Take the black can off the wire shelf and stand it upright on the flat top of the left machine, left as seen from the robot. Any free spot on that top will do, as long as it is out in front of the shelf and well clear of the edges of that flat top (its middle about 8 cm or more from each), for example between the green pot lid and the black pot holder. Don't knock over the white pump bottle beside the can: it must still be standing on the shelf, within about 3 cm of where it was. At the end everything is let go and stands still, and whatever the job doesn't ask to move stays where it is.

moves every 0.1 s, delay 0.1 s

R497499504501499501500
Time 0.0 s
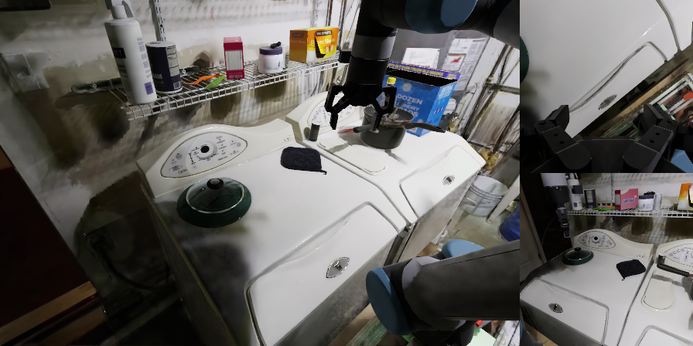C536 R556568387501600498600499494085

R487495516503496503500
R471489534506491507500
R454484551509486510500
R439479564513482513500
R425476573516478515500
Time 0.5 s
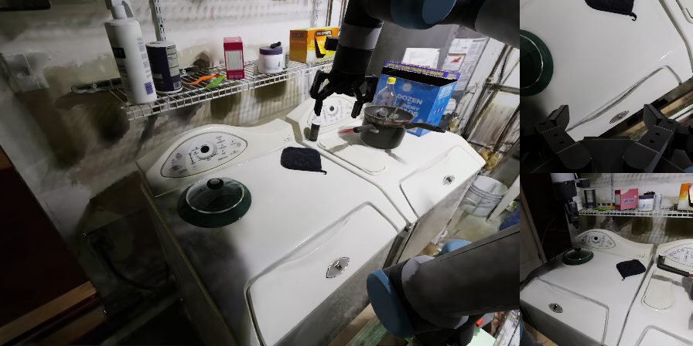C536 R541562404488599509599511510085

R413472578518474517500
R402471578520471517500
R394471574522470517500
R389473566524469517500
R388476556524468517500
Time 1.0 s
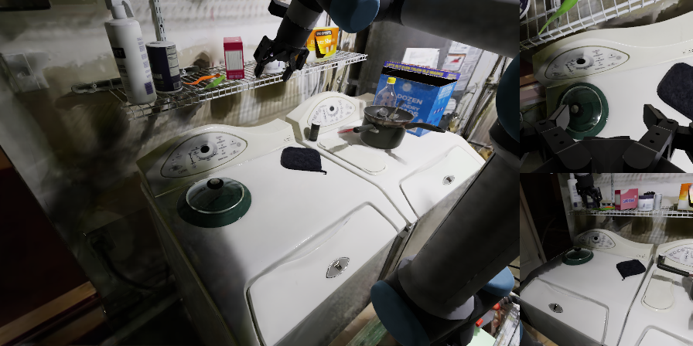C536 R497548438454585527578524557085

R391480544525469516500
R398485532524471515500
R408489521523474514500
R420493512520477512500
R435497505517481509500
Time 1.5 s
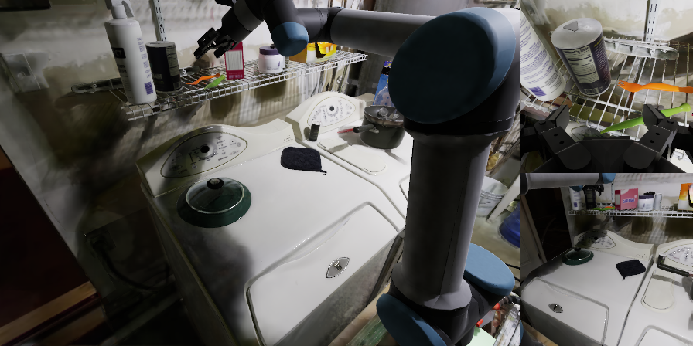C536 R452540453424559527540509591085

R452500501513486507500
R470502499508491504500
R487504499503496502500
R496504500
R499504500
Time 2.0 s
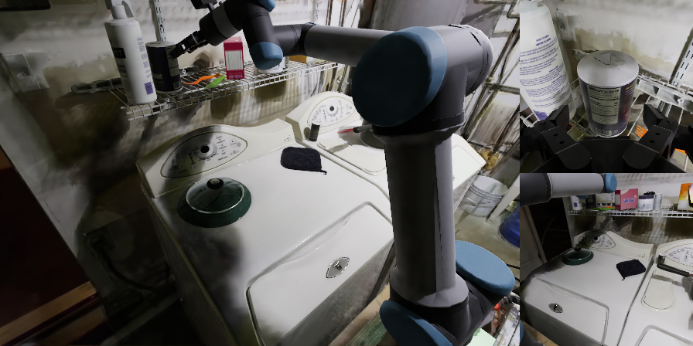C536 R439539453416550523527500596085

R499503500
R499503500
R499503500
R500503500
R500502500
hold
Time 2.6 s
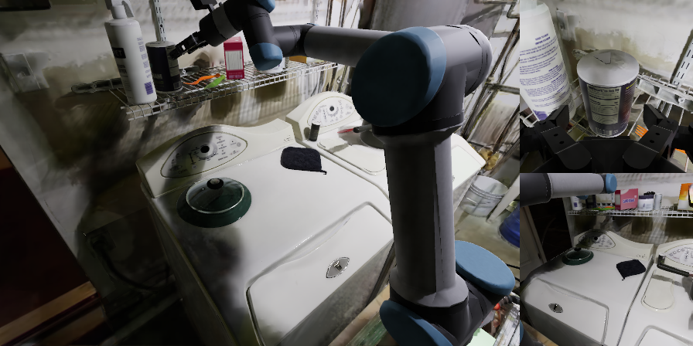C536 R439540453417550523526500596085

hold
hold
R494501502
R489502505
R485502506
R485501506
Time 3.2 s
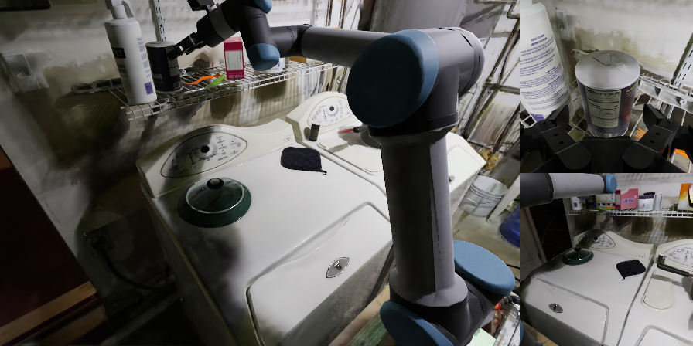C536 R436540454417550523526500596085

R489501504
R488500504
R488500503
R485499504
R488500504
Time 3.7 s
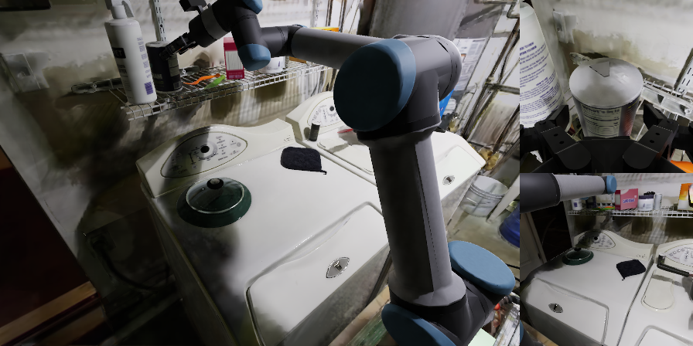C536 R430541456417550523526500596085

R488500503
R490500503
R490499502
R492499503
R492500502
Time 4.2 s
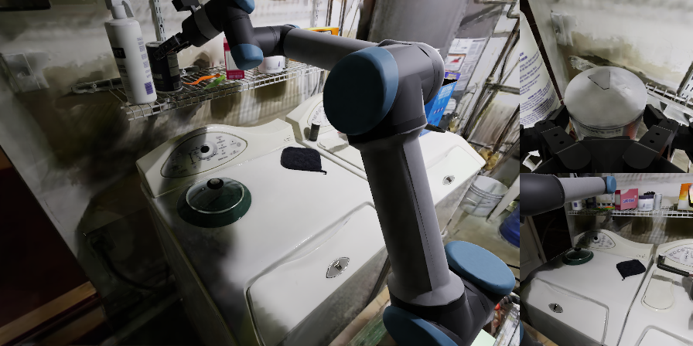C536 R426541457417550523526500596085

R493500502
R494500501
R496499501
R498500501500500500460
R499500500500500500460
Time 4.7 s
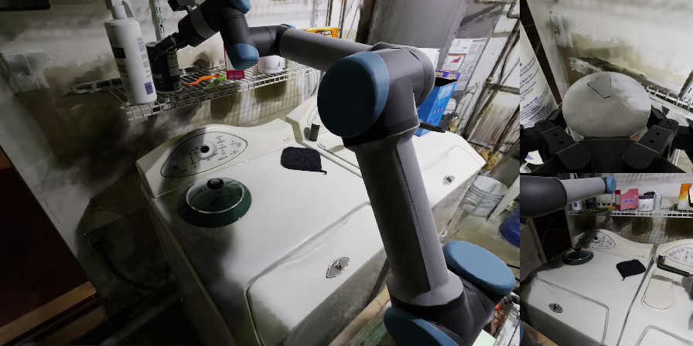C536 R423541458417550523526500596083

R500500500500500500460
R500500500500500500460
R500500500500500500460
R500500500500500500460
hold
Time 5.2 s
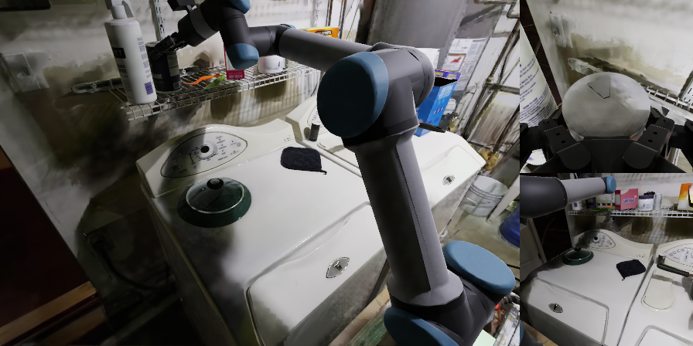C536 R423541458417550523526500596080

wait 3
R501494499
R502488499
R503483499
R503485499
R503490500
R502492500
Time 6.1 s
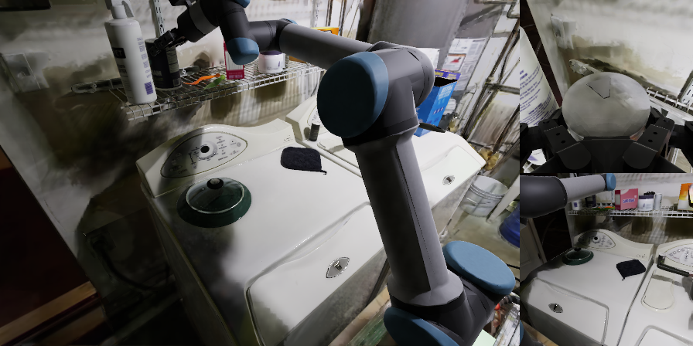C536 R423538458417551522526501596080

R502492500
R502492500
R502494500
R502495500
R501496499
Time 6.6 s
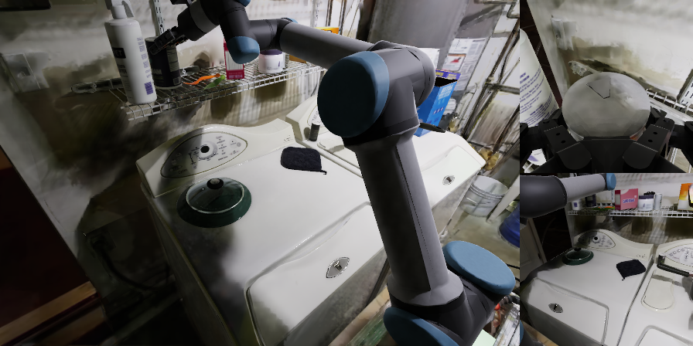C536 R424537458417551523526500596080

R501497499
hold
hold
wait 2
R506499500
R522495499
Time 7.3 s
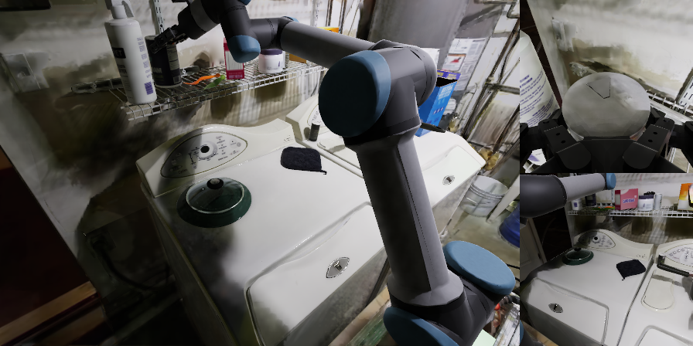C536 R424536458417550523526500596080

R544490497500502499490
R565486493
R577487487500503500490
R582491480500503500490
R579496474500503500490
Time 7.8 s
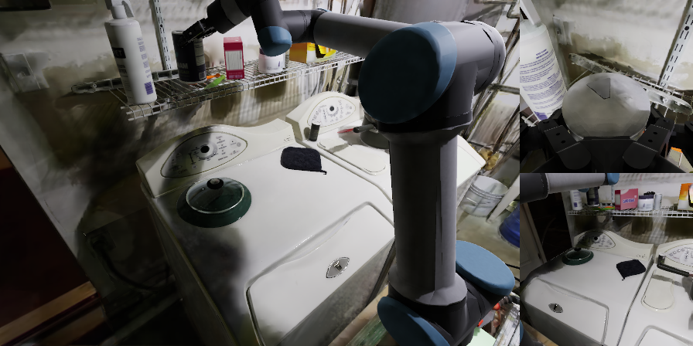C536 R452531453418551526530500596080

R570501472501502500490
R554504474500502501490
R533505483
R515503492
R504502499
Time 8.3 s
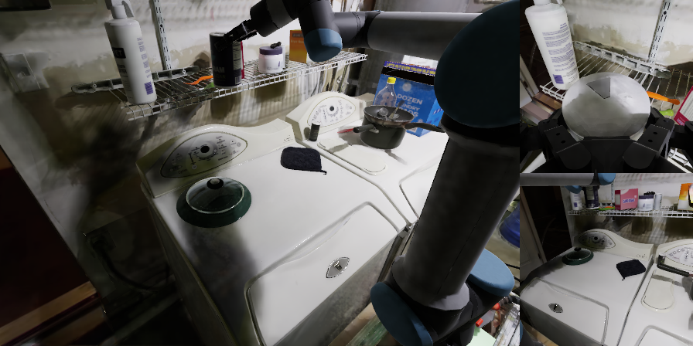C536 R474532444418550528532500595080

hold
R500502501
R500502501
R500502501
R500502501
R499502501
R499502501
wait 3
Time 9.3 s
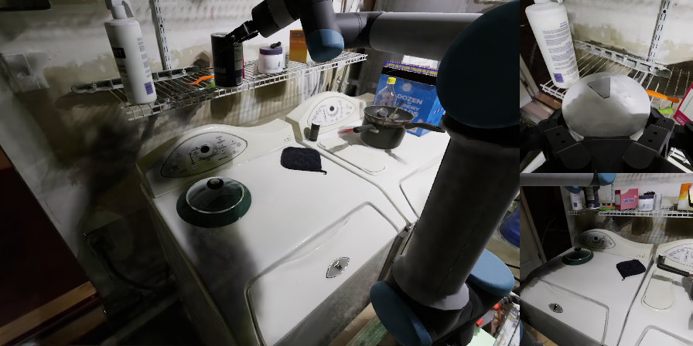C536 R475532444418550528532500595080

R501505502
R506519506500501500490
R513540512500502500490
R521561516500504500490
R528577515500505500490
R535587510500505500490
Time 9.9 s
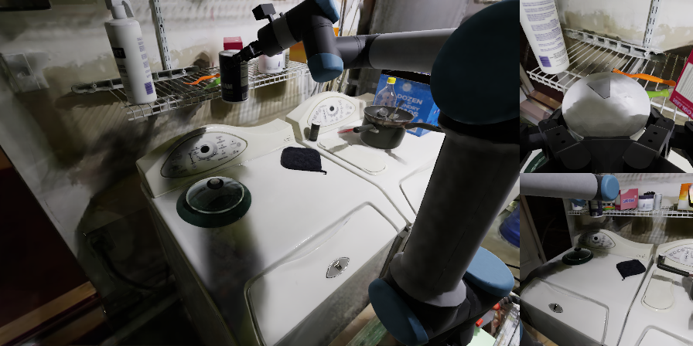C536 R481551449419550531536500593080

R541593503500506500490
R545594494500506500490
R547591484500506500490
R546584475500506499490
R542573469500506500490
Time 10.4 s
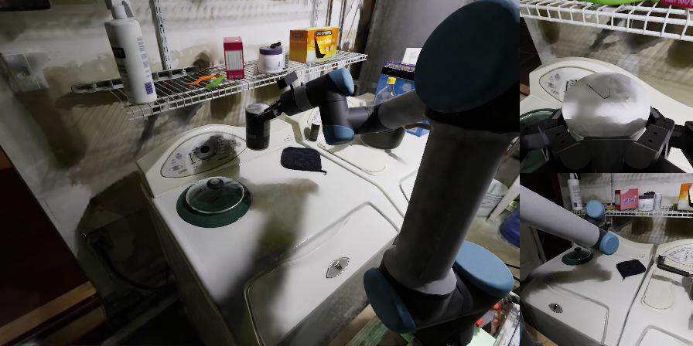C536 R501593445423550538544500590080

R537561466500505500490
R530547467500504500490
R523533472500503500490
R514520482
R506509492
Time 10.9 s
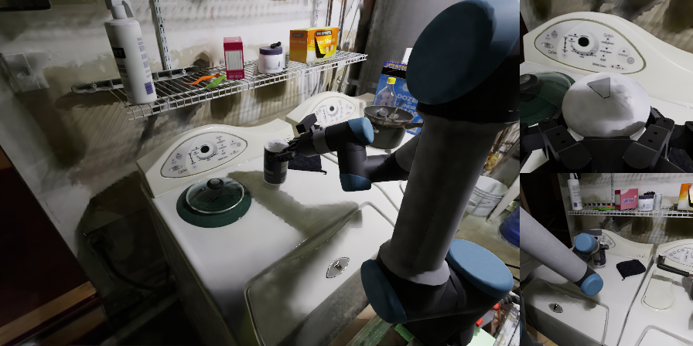C536 R514613431425550543550500587080

R501502498
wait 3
R500501500
R500502500
R500503500
R500503499
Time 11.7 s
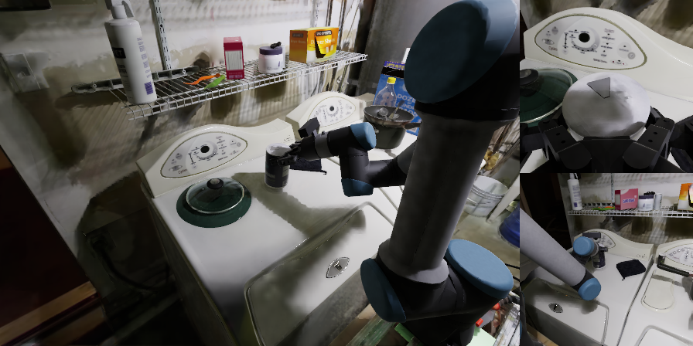C536 R514614431425550543550500587080

R500503499
R500503499
R500504500
R500504500
R500504500
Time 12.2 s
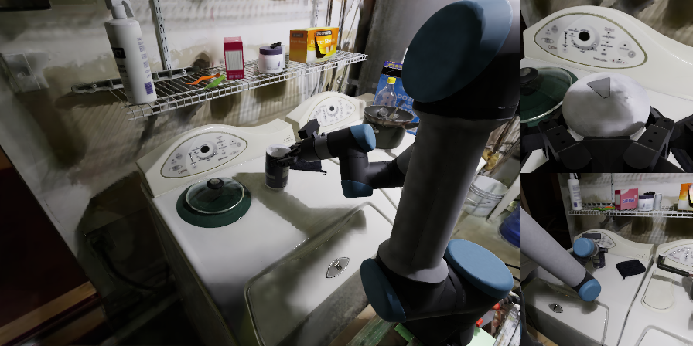C536 R514616431425550543550500587080

R500503499
R500504499
R500503499
R500502500500501500514
R500501500500501500505
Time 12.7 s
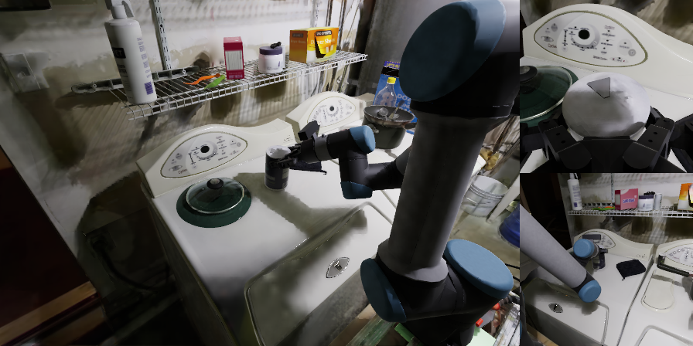C536 R514616431425550544550500586080

R500501500500500500505
hold
hold
hold
hold
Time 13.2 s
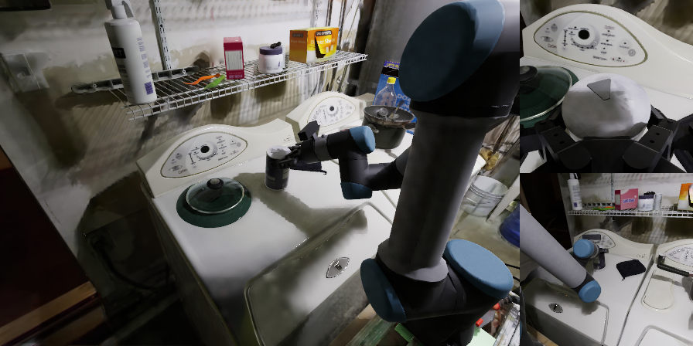C536 R514617431425550544550500586085

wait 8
R504496498
R513485492
R524472484
R530464476
R530465471
R525472472501500501500
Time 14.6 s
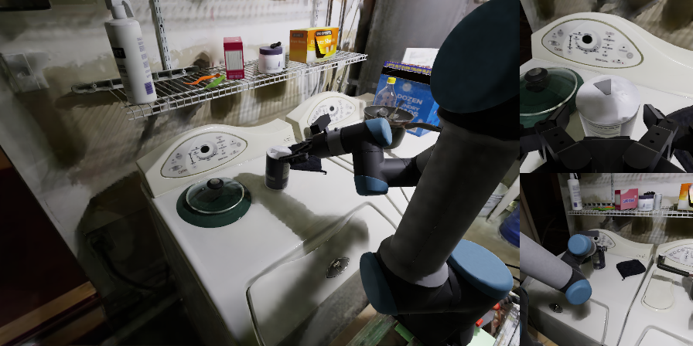C536 R524606423425550543550500587085

R516482480
R507491491
R502497497
hold
hold
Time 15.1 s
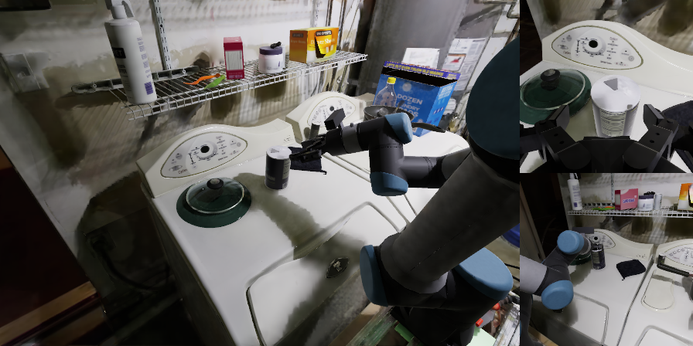C536 R528602418425549543550500587085

hold
hold
hold
hold
hold
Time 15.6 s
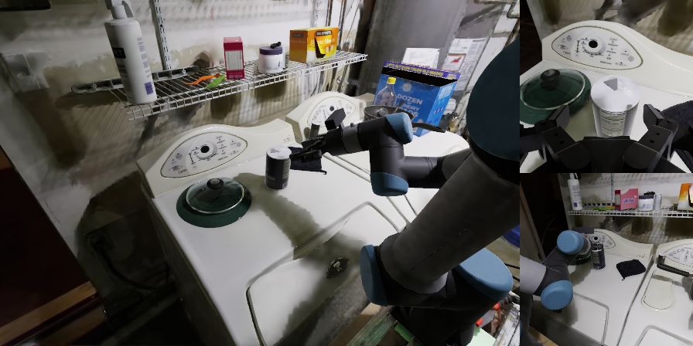C536 R528601418425549544550500587085

hold
hold
hold
hold
hold
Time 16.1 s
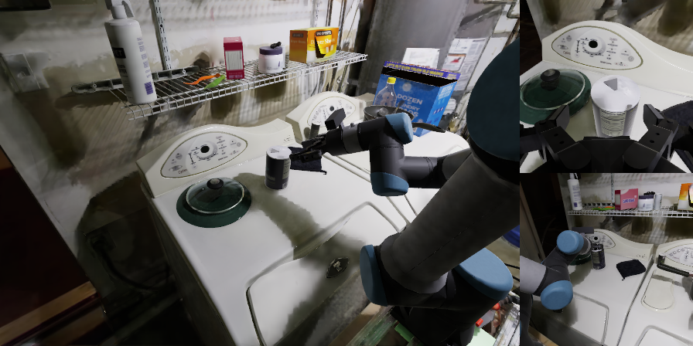C536 R528601418425549544550500587085

done
